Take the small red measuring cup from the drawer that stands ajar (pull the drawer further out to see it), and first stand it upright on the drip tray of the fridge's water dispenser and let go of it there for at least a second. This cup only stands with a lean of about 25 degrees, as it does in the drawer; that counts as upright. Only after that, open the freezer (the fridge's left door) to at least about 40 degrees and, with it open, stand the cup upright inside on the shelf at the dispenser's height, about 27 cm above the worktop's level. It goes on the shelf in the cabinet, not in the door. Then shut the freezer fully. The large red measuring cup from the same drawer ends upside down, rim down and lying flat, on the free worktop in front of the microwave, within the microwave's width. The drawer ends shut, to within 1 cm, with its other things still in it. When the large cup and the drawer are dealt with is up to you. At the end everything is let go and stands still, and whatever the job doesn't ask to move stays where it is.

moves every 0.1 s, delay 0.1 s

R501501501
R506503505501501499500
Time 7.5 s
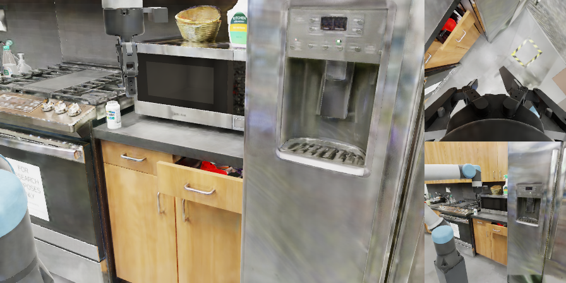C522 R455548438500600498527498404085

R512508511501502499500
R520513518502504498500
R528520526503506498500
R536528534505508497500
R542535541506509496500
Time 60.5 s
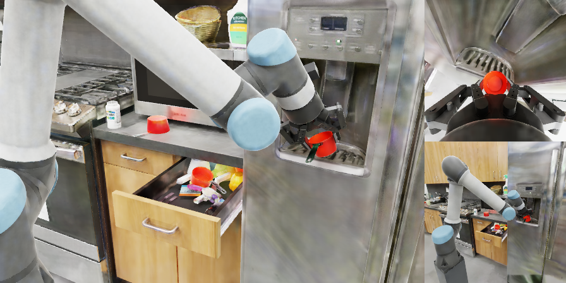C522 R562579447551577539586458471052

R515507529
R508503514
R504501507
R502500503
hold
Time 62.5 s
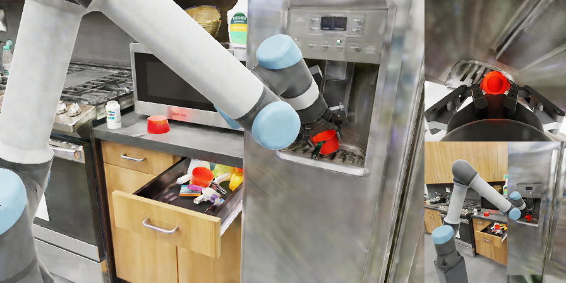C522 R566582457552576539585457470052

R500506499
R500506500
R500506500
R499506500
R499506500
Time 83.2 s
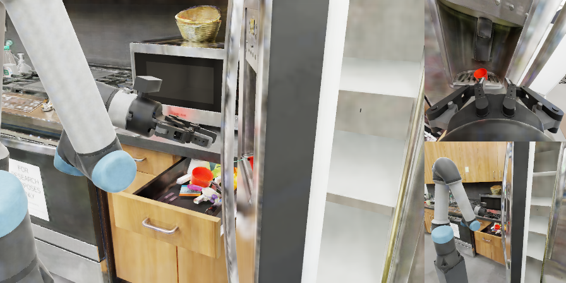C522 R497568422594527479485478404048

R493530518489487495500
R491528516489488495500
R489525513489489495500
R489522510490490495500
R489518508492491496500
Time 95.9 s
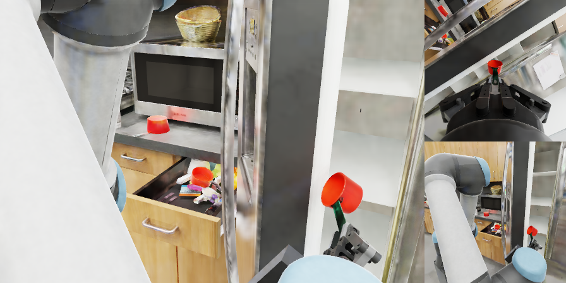C522 R545573356545494589546416471014

R593446600506498518490
R566461578504498513490
R569454601504498516490
R567449621503498518490
R552458602502498515490
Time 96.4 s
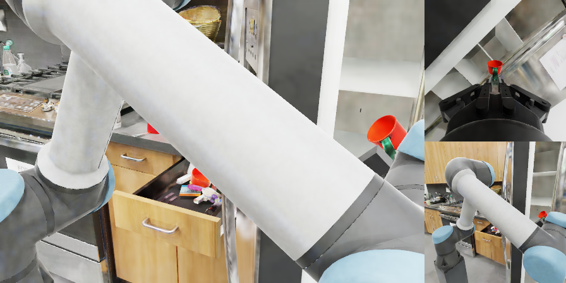C522 R570559382544497590560427468014

R547455616501498516490
R538456620501498516490
R526466596500498512490
R520467596500498512490
R512471585499499510490
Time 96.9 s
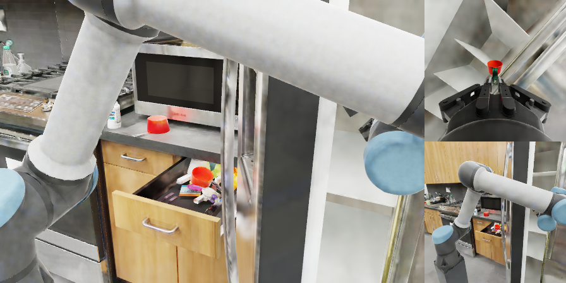C522 R583546416543503590572438469014

R507477569499499508490
R504484549499499506490
R501490531500499504490
R500494517
R499497509
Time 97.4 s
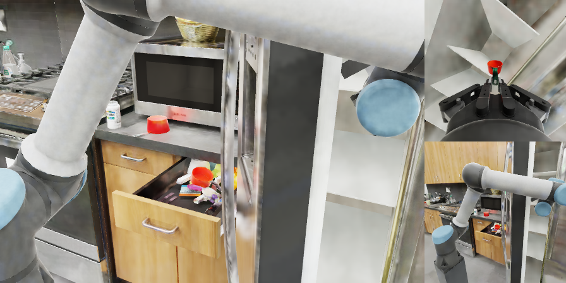C522 R585540434541508591577443470014

R499498505
R499499504
R499499503
R499499502
hold
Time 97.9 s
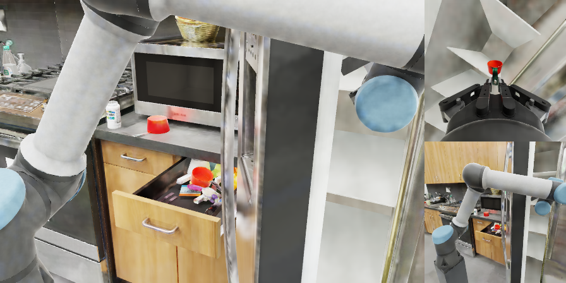C522 R585539436541508591578445470014

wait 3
R510504515500500502490
R531518553502499509490
R547532594504498515490
R543531587504498514490
R538532588504498514490
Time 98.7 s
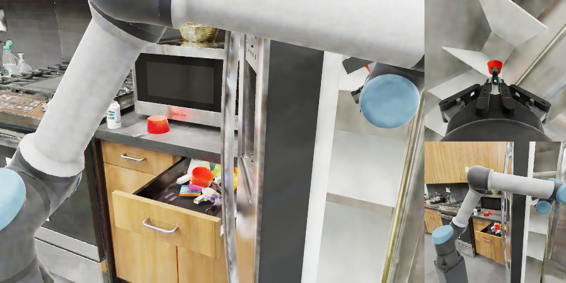C522 R590542446540509591581449470014

R524523562502498509490
R515516540501499506490
R508510523501499504490
R504507511
R502505505
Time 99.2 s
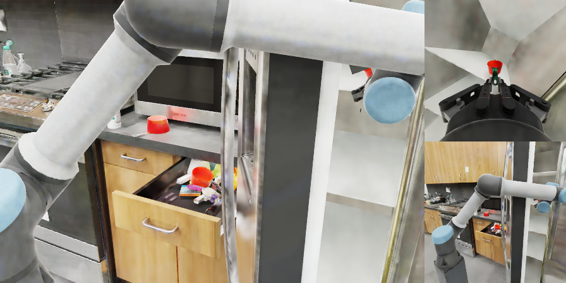C522 R597548464537511592585457470014

R501504502
R501503501
R501502500
hold
hold
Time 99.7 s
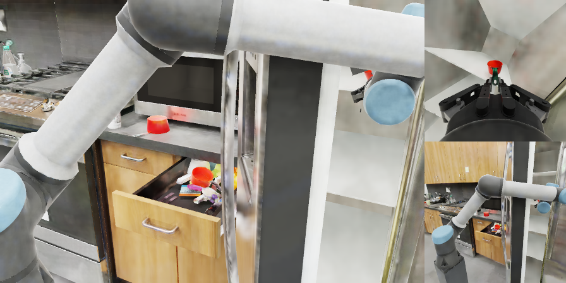C522 R597549465537511592586459470014

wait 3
R500500499
R500501499
R500502499
R501503499
R501504499
R501505499
R500505499
R500505499
R500506499
R500506500
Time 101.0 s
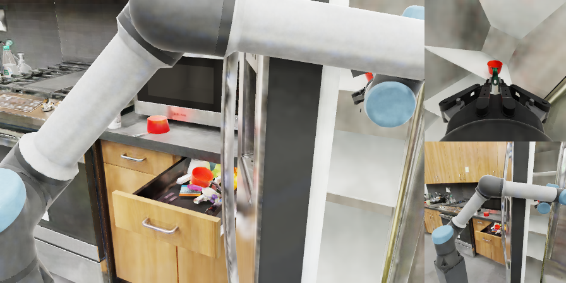C522 R597550465537511592586459470014

R500506500
R500506500
R500506500
R500506500
R499506500
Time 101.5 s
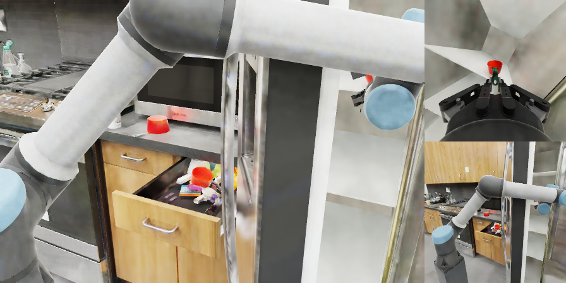C522 R598551465537511592586458470014

R499506500
R499506500
R500500500
R500500500
R500499500
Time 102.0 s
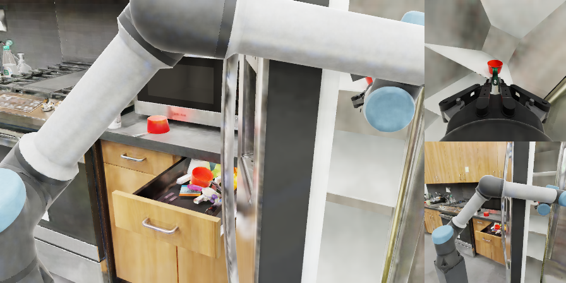C522 R598552465537511592586458470014

hold
hold
hold
hold
R500500500500500500516
R500499500500500500516
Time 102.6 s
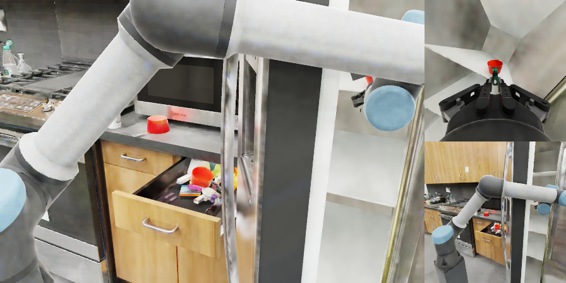C522 R598552465537511592586459470014

R500499500500500500516
R500499500500500500516
R500500500500500500511
hold
hold
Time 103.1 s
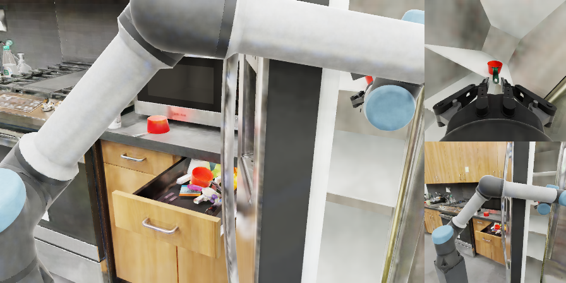C522 R598552465537511592586459470030

hold
R497498495
R490491483498499500500
R480481467497498500500
R470468452496497500500
R463457444497496500500
R461452444498497500500
R466456454499497499500
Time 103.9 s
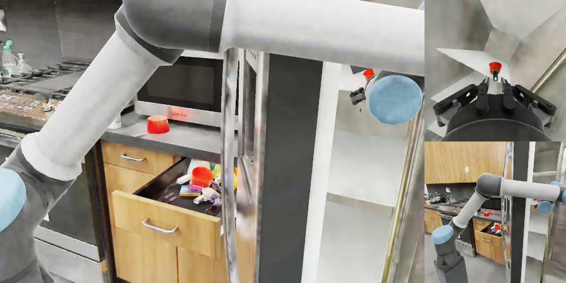C522 R592546455535514593587458474030

R476466468
R485478481
R491486490
R495491495
R497494498
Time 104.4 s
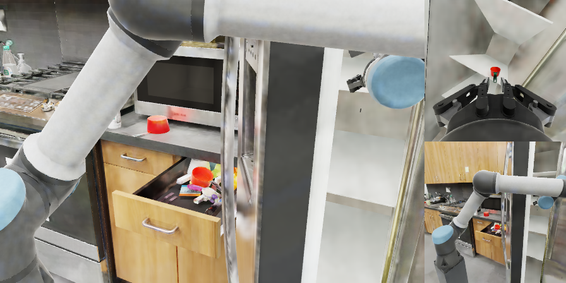C522 R586538445533514593587458476030

R498495499
R499496500
R499497500
hold
hold
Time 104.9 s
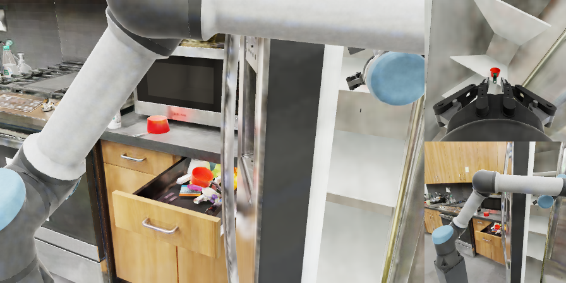C522 R585537445533514593587457476030

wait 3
R500500495
R497496481501501497500
R493491459501502493500
R486484434502504488500
R475479409502505482500
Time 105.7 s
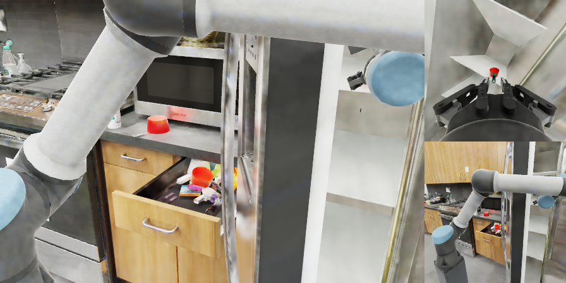C522 R585535441534513593586455475030

R461475388502506476500
R465480408501505480500
R451481399500506477500
R435483393498507473500
R444488415498505478500
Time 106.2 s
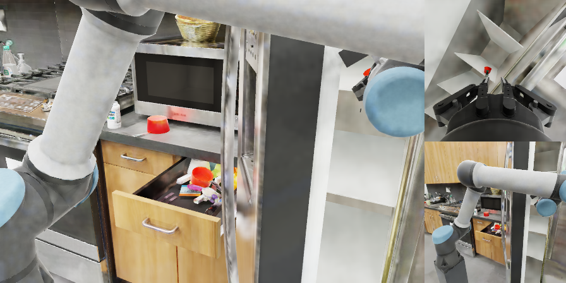C522 R576529411541502591573440469030

R426491409496506474500
R409496410493507472500
R424499430494506477500
R408506431491507474500
R396514439488507473500
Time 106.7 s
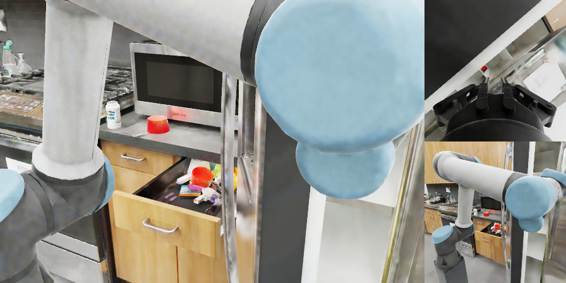C522 R555526383546494589552421467030

R382524446484508471500
R404522462486506477500
R402531473484506477500
R404538485482506478500
R403547494481506479500
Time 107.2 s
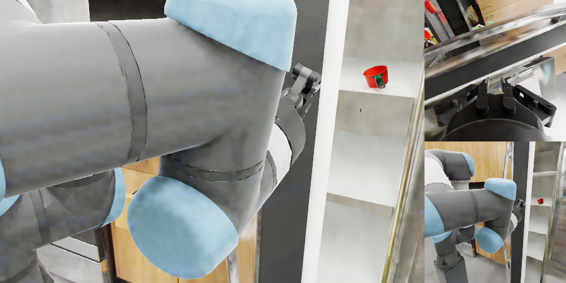C522 R525531367550492586527407476030

R407553503480506480500
R417555510480505483500
R431553515482505486500
R447546515485504489500
R463535513489503492500
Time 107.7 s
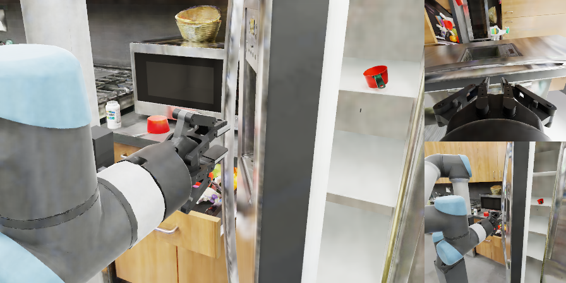C522 R498545366554498584506400493030

R477523509493502495500
R488514505496501497500
R494507503
R497504501
R499502501
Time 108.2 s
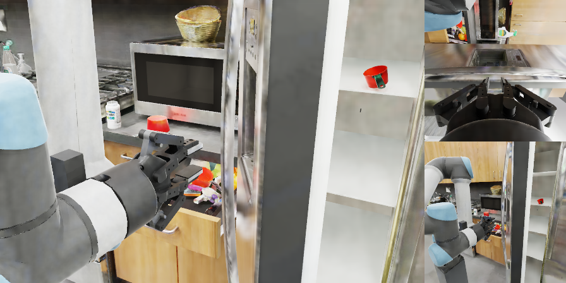C522 R491552369556501583500400501030

hold
hold
hold
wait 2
R501500505498500502485
R503501511497501503485
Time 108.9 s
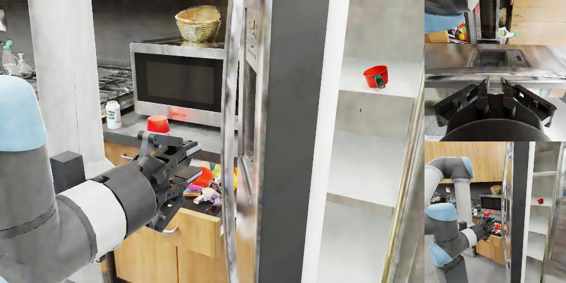C522 R491553369556501583500400501030

R504501517496502504485
R505502521495502504490
R506502523495502504500
R506502523494502504500
R506502523495502504500
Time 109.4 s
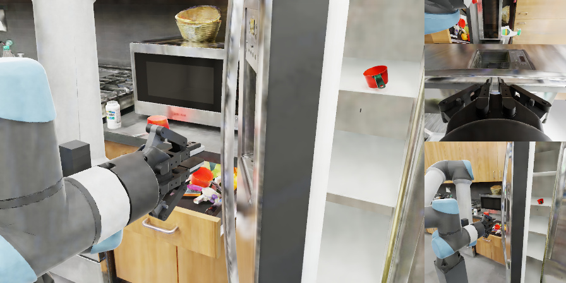C522 R492553374557506582503400505015

R506502523494503504485
R506502524495503504485
R506503524494503505485
R506503524494503505490
R506503524494503505500
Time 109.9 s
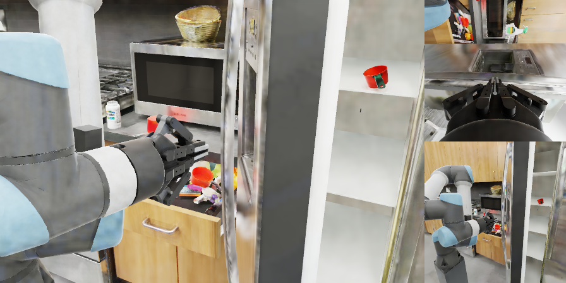C522 R493554381559514580508401511003

R506502524495502505500
R506502524495502504500
R508501517495502504500
R510501511496502503499
R512500505496502503499
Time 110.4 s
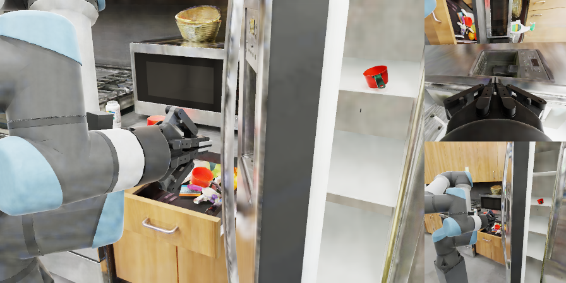C522 R495555387560521577512402517001

R513500501497502503499
R514499498497502503499
R514499497497501503499
R515498496496501503499
R516498496496501503499
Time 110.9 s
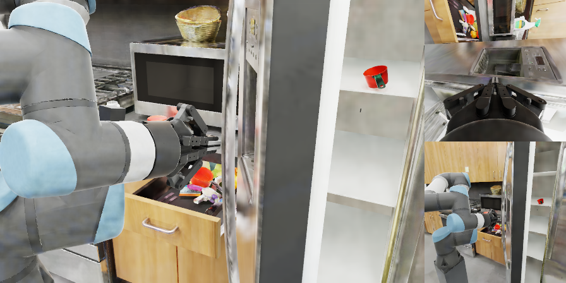C522 R498555388560526575516403520001

R519498496496502503499
R521498496496502503499
R523498496495502504499
R524498496495502504499
R525498496495502504499
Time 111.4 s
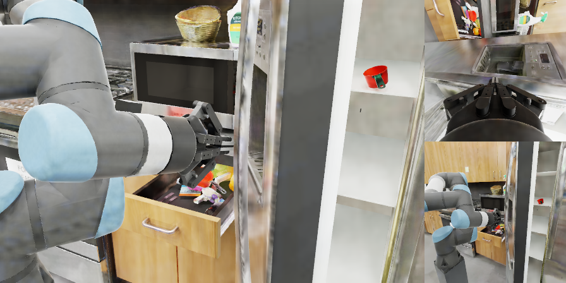C522 R504555387561531573519405525001

R526497497495503504499
R526497497495503505499
R521497498496502504499
R521498498496502504499
R521498499496502504499
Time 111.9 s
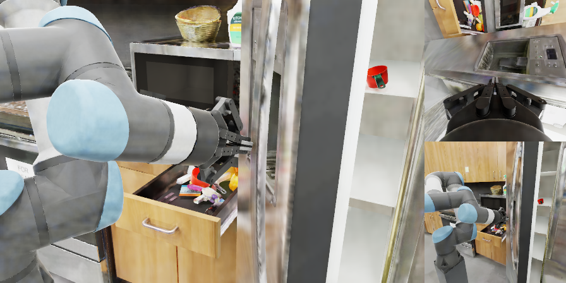C522 R511555386561538570524408529001

R523499499496502504499
R524499500496502504499
R525499500496502505499
R525499500495503505499
R525499501495503505499
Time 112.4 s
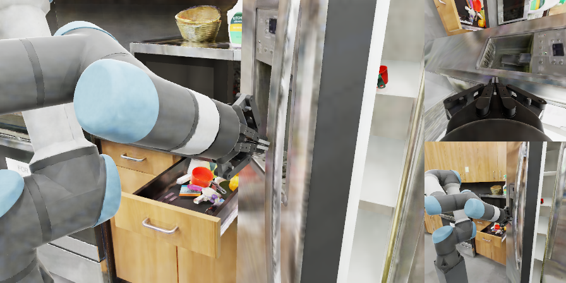C522 R518554386560544567529410533001

R521499500496502504499
R521499501496502504499
R522499501496502504499
R523498502496502504499
R524498502495502505499
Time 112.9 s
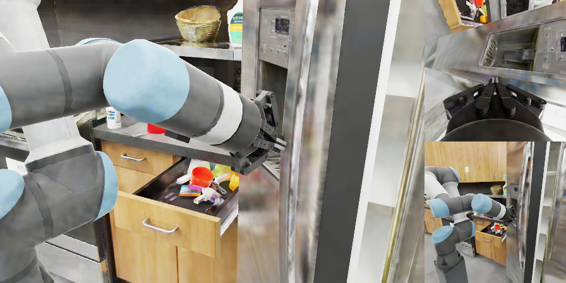C522 R524555386560550563534413537001

R525498502495502505499
R525498503495502505499
R526498503495502505499
R522498502496502504499
R522499503497502503499
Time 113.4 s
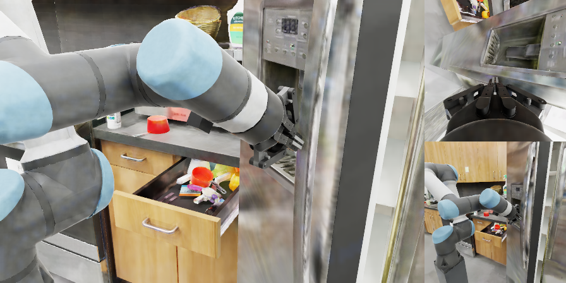C522 R531554387558556559539417540001

R522499503498502502499
R523499504
R525499505500502500499
R525499505
R526499505500503500499
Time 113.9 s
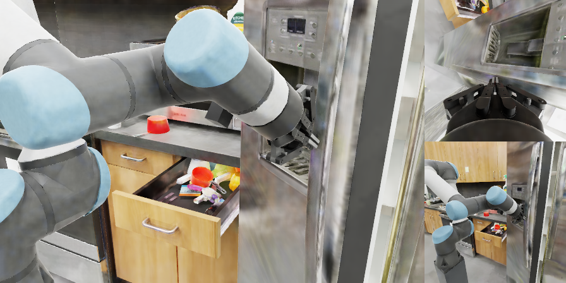C522 R538554388558558557541419541001

R525498506
R522498505
R522498506
R522499506500502500499
R523499507
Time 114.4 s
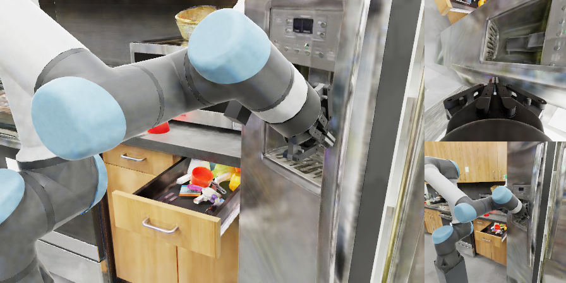C522 R545554390559559555542419540001

R524499507500502499499
R524499508500502499499
R525499508500503499499
R525499508
R521499507
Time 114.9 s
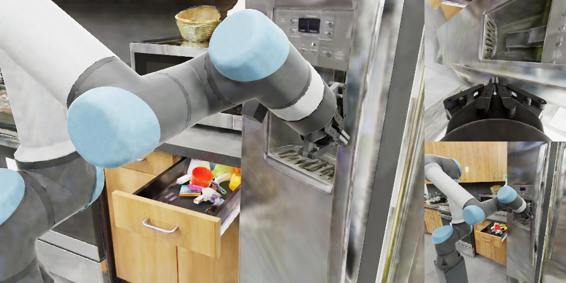C522 R551554392561558554543419539001

R521499508
R521499508500502500499
R522499509
R524499510500503500499
R524499510
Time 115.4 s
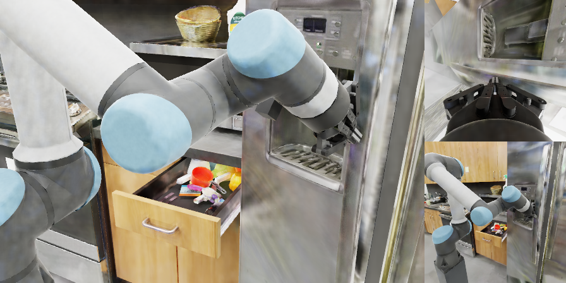C522 R557554395562558553544419538001

R525499511
R525499511500502500499
R524499511
R524499511500503500499
R524499512
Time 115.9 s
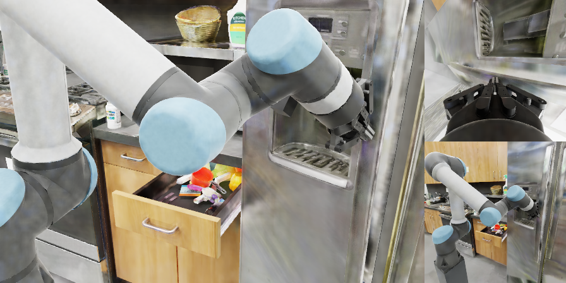C522 R564555398563558551545419537001

R524499512
R524499512500503500499
R523499513
R523499513
R521499512500502500499
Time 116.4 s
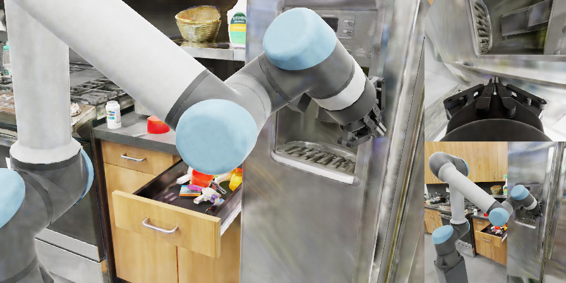C522 R570555402564558549546419536001

R520499512
R517499511500502500499
R515499510
R512499508
R511499507
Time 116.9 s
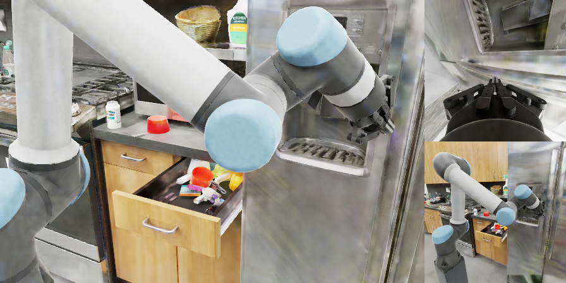C522 R576554405565558548546419536001

R502492497
R494485488
R482472473
R472459461
R475465466
